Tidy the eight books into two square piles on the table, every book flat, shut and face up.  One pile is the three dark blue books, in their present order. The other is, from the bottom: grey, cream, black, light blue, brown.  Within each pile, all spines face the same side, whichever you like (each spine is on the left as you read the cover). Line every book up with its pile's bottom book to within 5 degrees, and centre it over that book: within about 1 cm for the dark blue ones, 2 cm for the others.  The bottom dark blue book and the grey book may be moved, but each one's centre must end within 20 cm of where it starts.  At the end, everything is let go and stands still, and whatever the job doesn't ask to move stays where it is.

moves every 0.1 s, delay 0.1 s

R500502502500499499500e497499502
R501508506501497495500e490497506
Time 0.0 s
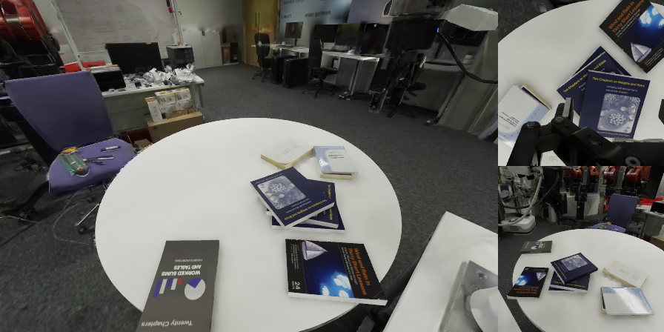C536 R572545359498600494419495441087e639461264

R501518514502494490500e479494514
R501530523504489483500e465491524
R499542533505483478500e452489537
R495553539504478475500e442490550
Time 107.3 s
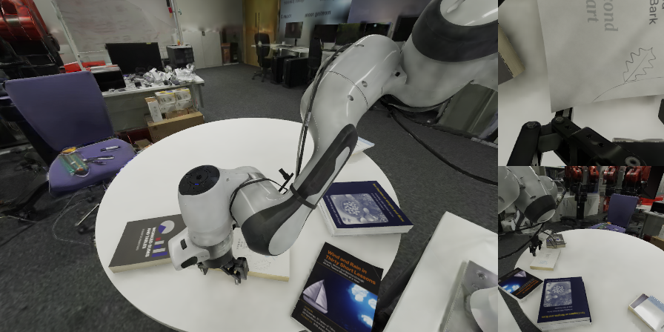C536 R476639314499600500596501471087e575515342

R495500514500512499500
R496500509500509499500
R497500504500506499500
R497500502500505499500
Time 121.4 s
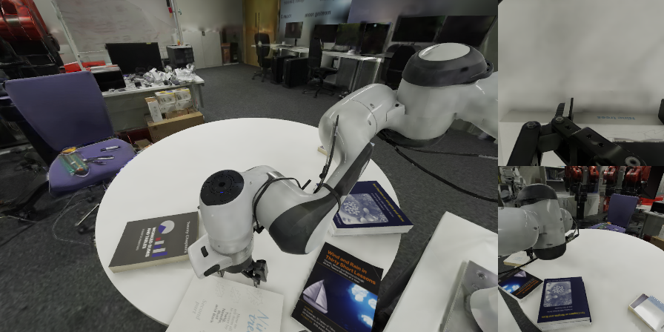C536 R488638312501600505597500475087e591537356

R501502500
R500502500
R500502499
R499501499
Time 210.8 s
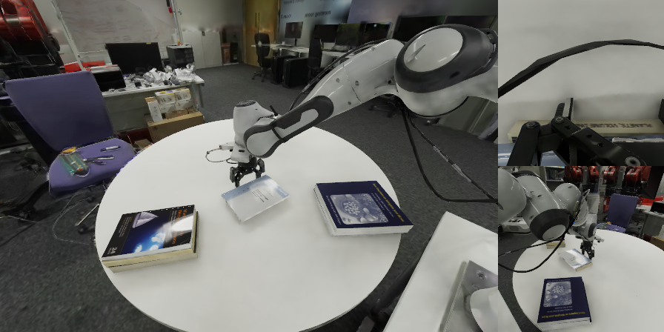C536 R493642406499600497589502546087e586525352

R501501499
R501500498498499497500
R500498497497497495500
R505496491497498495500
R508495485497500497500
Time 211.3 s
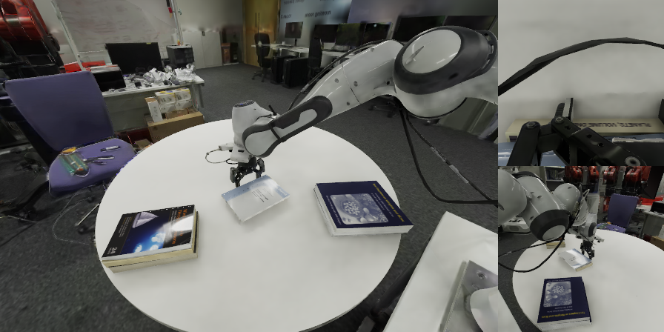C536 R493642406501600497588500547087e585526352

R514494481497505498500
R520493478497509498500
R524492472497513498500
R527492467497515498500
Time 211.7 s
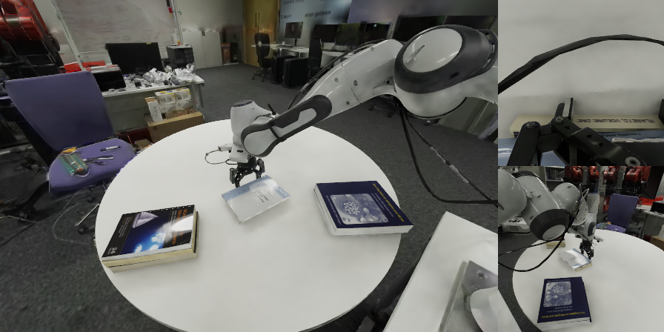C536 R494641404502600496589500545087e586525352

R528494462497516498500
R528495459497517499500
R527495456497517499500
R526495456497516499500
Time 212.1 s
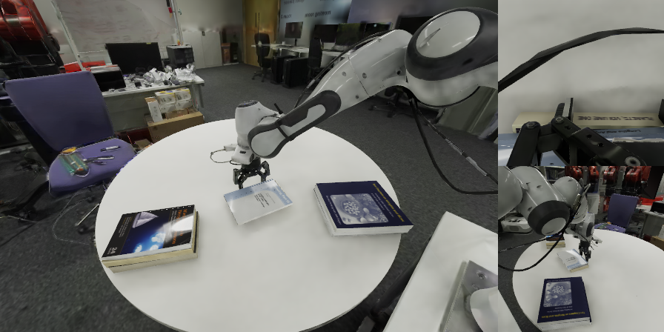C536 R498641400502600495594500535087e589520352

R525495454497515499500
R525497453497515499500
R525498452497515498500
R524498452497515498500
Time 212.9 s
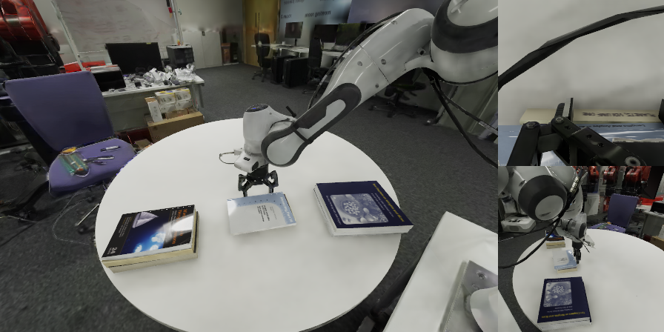C536 R503639385500600494599500512087e594508350

R521500452498513499500
R519499453498513499500
R518499461498510498500
R516499470498508498500
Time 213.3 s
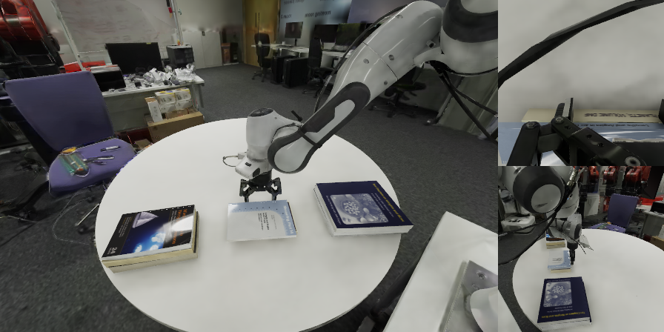C536 R505639378499600494600501504087e594505349

R515499477498506498500
R513500480498505499500
R512500481498504499500
R512500482498504499500
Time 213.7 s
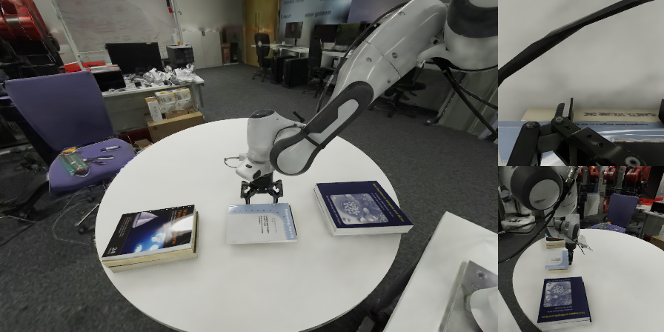C536 R506639374500600494600500501087e595503348

R512500483498504499500
R511500484499503499500
R509501486
R507501489
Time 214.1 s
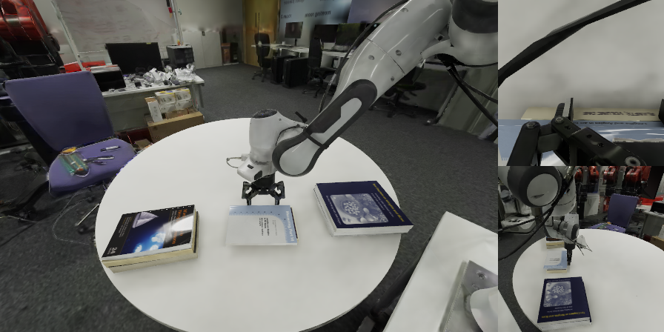C536 R507638372499600493600501498087e595501347

R505502493
R502502497
R500502499
R500502500
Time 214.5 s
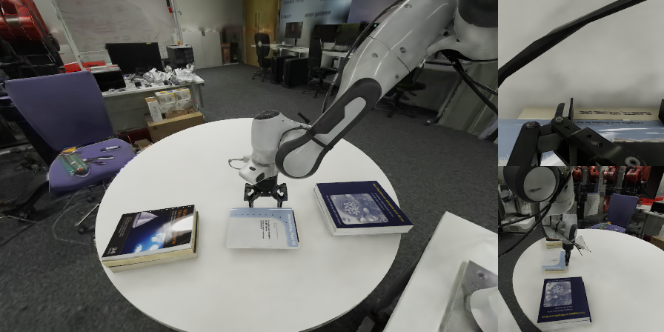C536 R509638370500600493600500497087e595499346

R500502500
R500502500
R500502500
R500502500
R500502500
R500502500
R500502500
R500502500
R498508503
R496515506
R496515506
R494512506
R493507499
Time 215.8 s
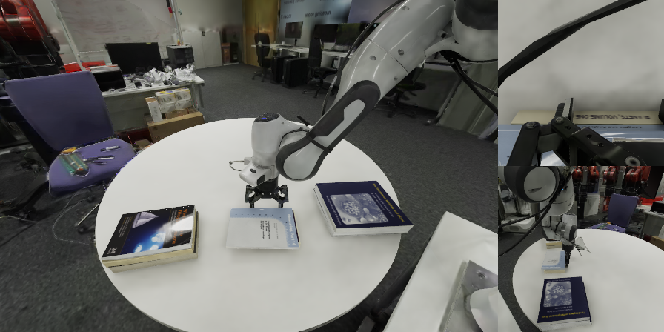C536 R510640370501600493600499497087e594500346

R492504492
R493502485499501501500
R493500478499502501500
R494499470499504501500
R494498464499505501500
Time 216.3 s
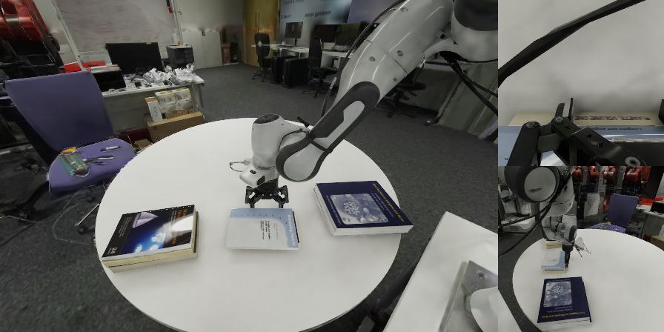C536 R510640369502600493600498497087e594500346

R500500500500500500500
R500500500
R500499507
R500499507
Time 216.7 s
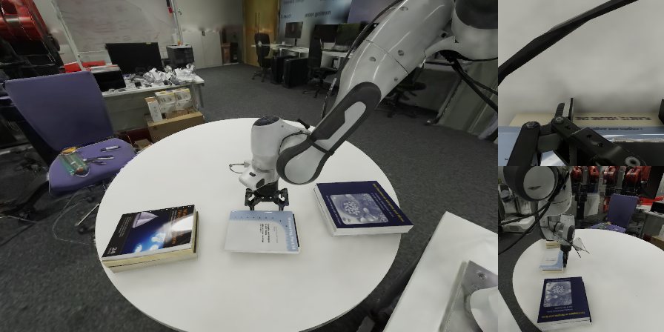C536 R510641366502600493600498496087e593499345

R500499507
R500498508500499501500
R500497509500500503500
R500495502
R499494494500502503500
R498492487501504503500
R498491481501505502500
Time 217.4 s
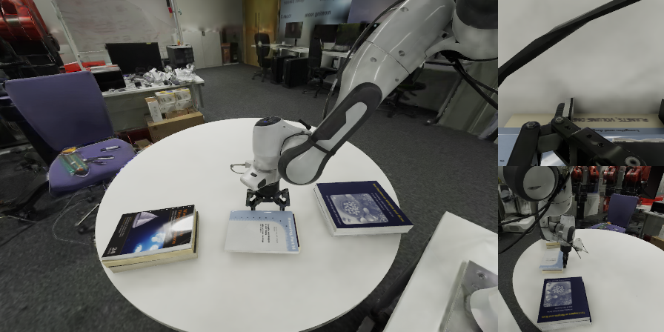C536 R511641366501600492600498495087e594499345

R498490474501506502500
R498491471501506501500
R497491469501506501500
R497491468501506501500
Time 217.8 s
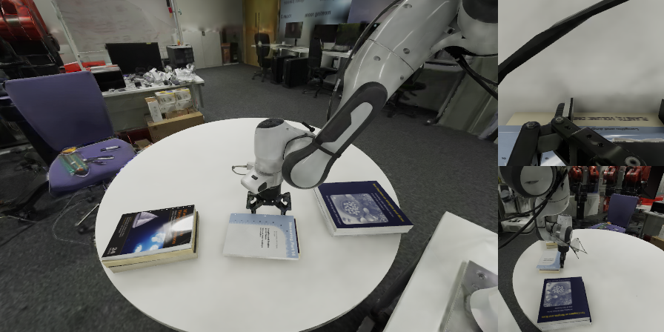C536 R511640361500600492600499491087e593497344

R496492468501505501500
R495493468501505501500
R495494468501504502500
R494494468501504502500
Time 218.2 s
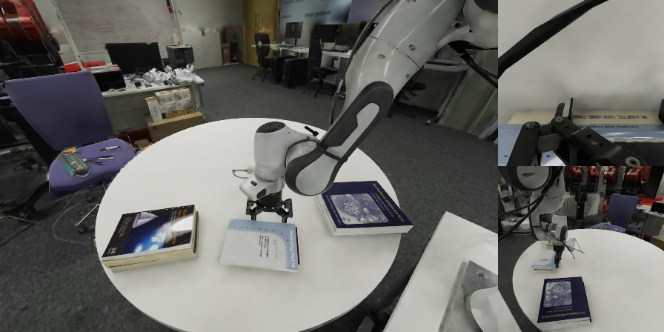C536 R511640354500600492599499487087e592494341

R494494470501503502500
R494494470501503502500
R500500500500500500500
R500500500
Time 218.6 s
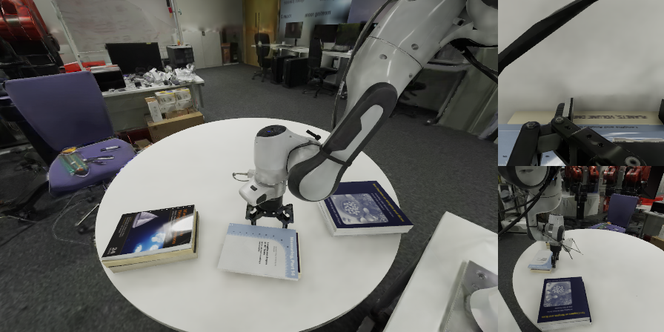C536 R510640350500600492599499486087e591493340

R500500503
R499500503
R498499503
R498499503
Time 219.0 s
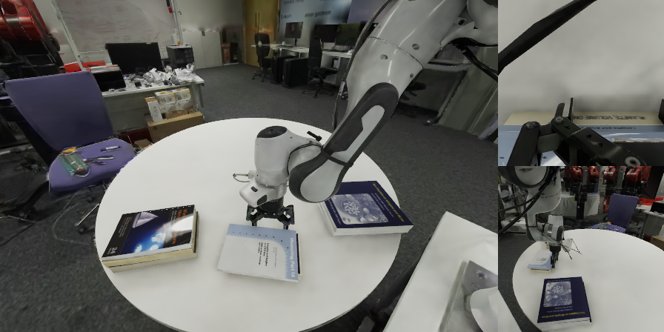C536 R511640349501600492599498486087e591493340

R498498505502500501500
R498497506503500502500
R497496501503500502500
R497495497503500502500
R497495492503501502500
R496494488503502502500
R496493484503502502500
R496493480503502502500
R495493477503502502500
R495494475503503502500
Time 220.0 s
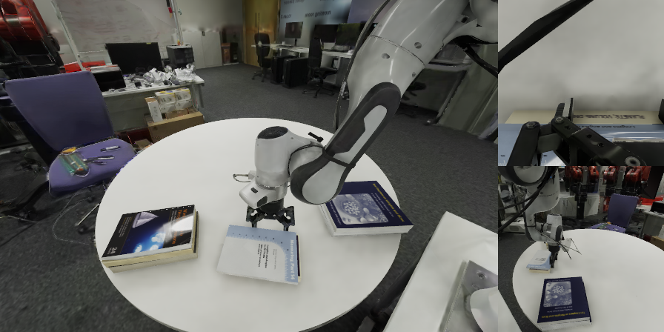C536 R511640348500600492599499485087e591492339

R495494475502502501500
R495495474502502501500
R495496474
R495496474
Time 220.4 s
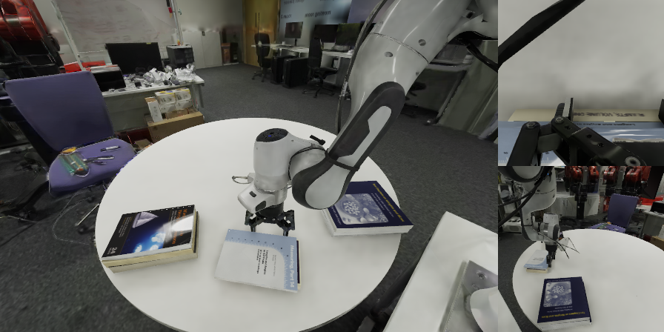C536 R510639343500600493599499484087e589491337

R495496473
R495497473
R495497471
R495497472
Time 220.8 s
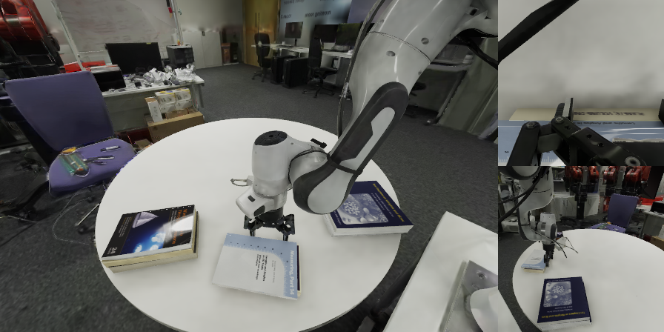C536 R509638339501600494599498483087e588490335

R494496472
R500500500500500500500
hold
hold
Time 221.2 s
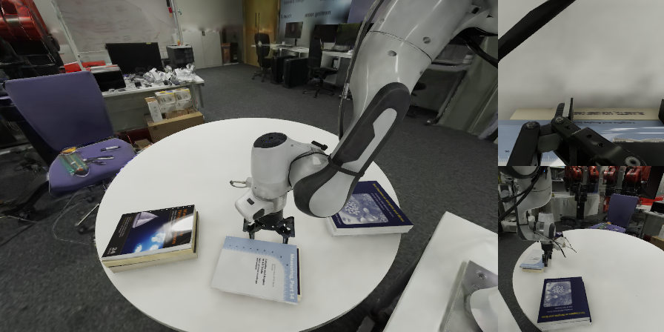C536 R509638337501600494599498483087e588489334

hold
R492493505502500501500
R485486508505500502500
R485487507505500502500
R486489504504500501500
R490491496504500501500
R492493490503501500500
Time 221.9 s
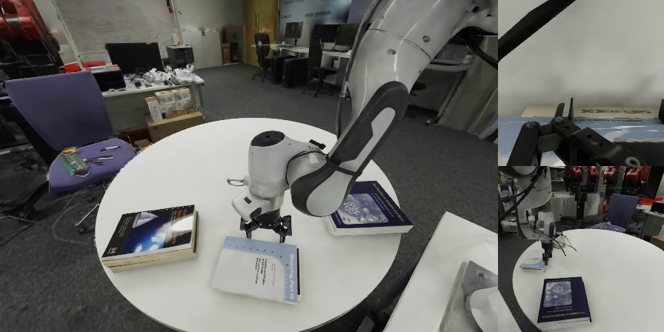C536 R506637338500600495599500484087e587489334

R492493485503501500500
R492493480503501500500
R494494482
R496495486
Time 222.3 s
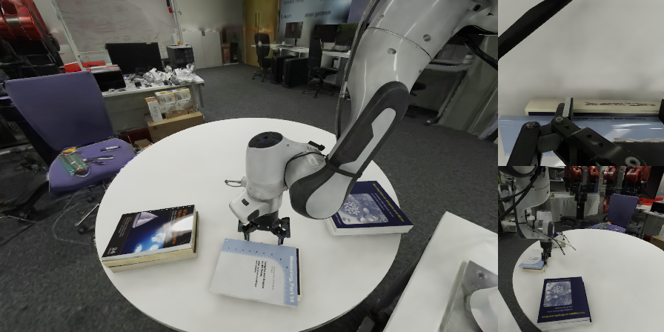C536 R505636336500600496599500484087e586489333

R501495507501501500500
R505495527499501501500
R505499527498501501500
R502502521497501501500
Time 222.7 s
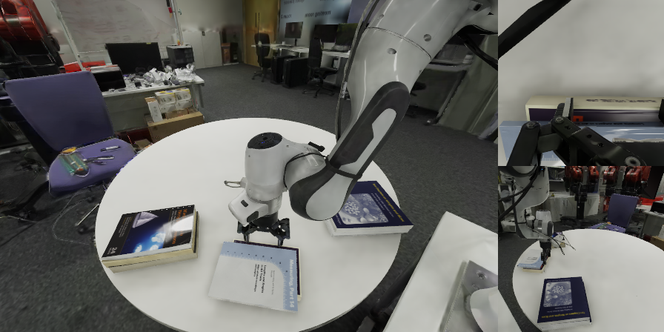C536 R506636337500600496599500484087e586489333

R497511507497500501500
R492519495
R490516493
R489511497
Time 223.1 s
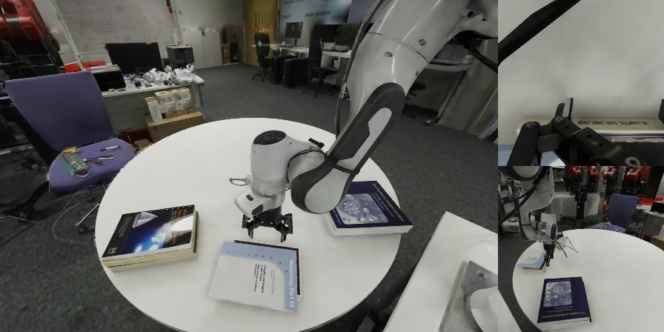C536 R508638340500600493599499483087e588490336

R489505502
R490502505
R491500506
R492500505
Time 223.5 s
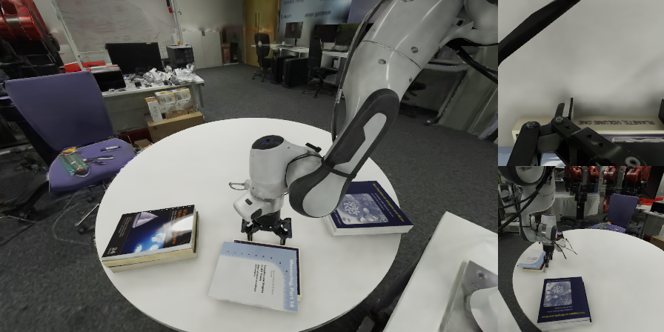C536 R507641338500600491599499483087e587493337

R493501504
R495501503
R497502501
hold
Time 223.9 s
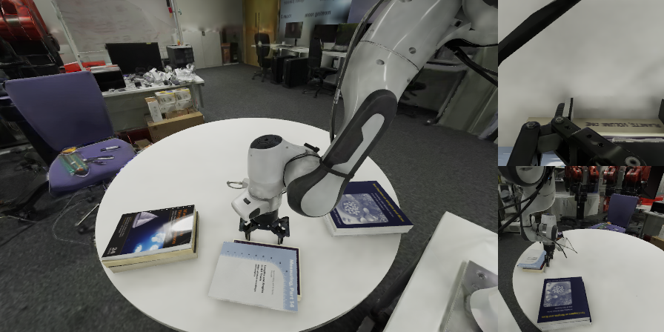C536 R506641340499600493599500484087e586493337

hold
hold
hold
hold
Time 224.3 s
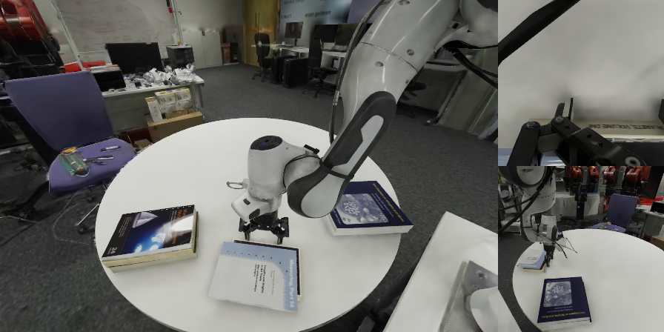C536 R505641340499600493599500484087e586494337

R500498498500502499500
R500497496
R498495489
R498494482
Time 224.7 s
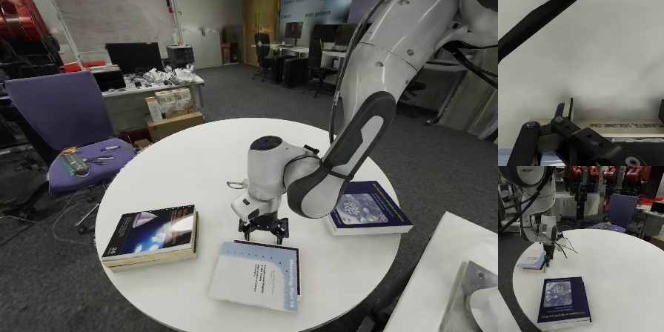C536 R505641339499600493598500483087e586494337

R497492477
R498491472
R497491466
R497491462500499499500
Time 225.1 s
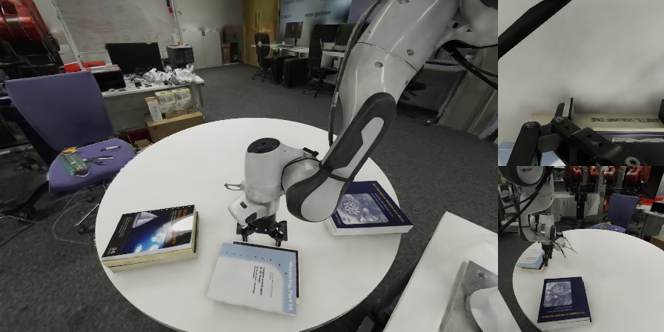C536 R503641336499600493598500482087e584493335

R498491459499498499500
R499491459499497500500
R500492459499496500500
R501493459499496499500
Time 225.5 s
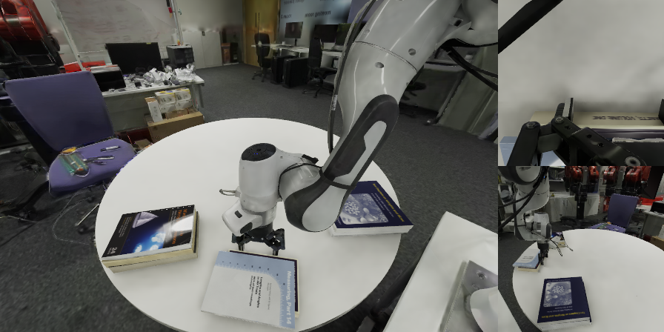C536 R501640329499600494599500484087e582493333

R501492459499495499500
R501492459499494499500
R500500500500500500500
R500500500
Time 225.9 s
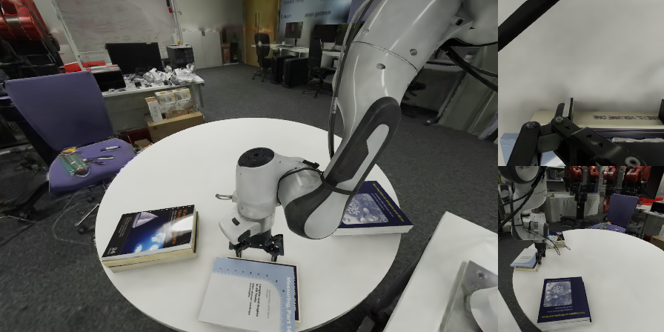C536 R499640325499600494599501486087e580492331

R502501504
R502500502
hold
hold
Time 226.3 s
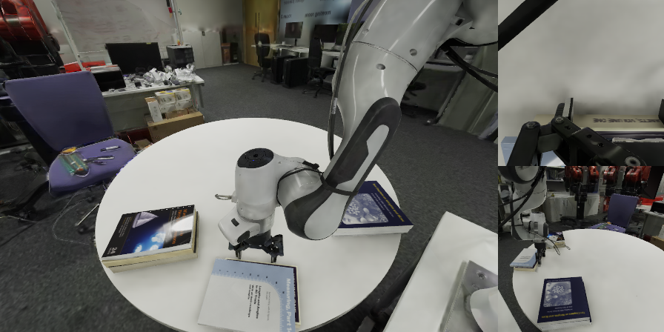C536 R499640325499600495599501486087e580492331

hold
R500499497499499500500
R500498494499498499500
R499497491
R499497488499497499500
R499497486499496499500
R499497485499496499500
R499496482499496499500
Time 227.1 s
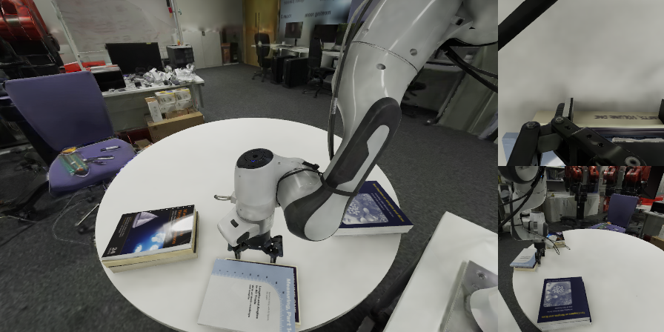C536 R499640324499600495599501487087e580492331

R498496479499496499500
R498496476499495499500
R497496474499495499500
R498496472499495499500
